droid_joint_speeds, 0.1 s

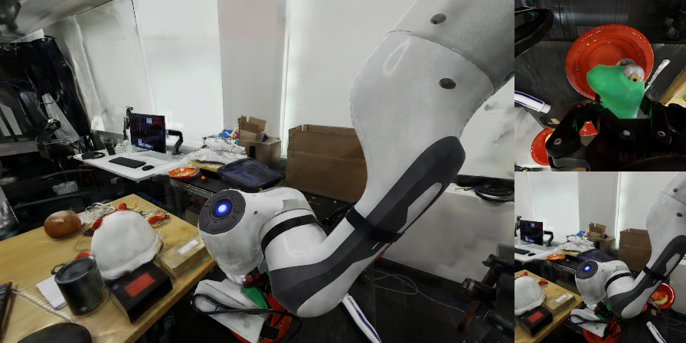R joints 37 58 -5 -91 -33 141 129, 582 293 110, 18 -35 -92, 93 37 4, 65. Camera 323 524 565, 70 -62 -36, -66 -75 1

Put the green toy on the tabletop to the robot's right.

[0.01, 0.01, -0.01, 0.00, -0.01, 0.02, 0.02, 0.71]
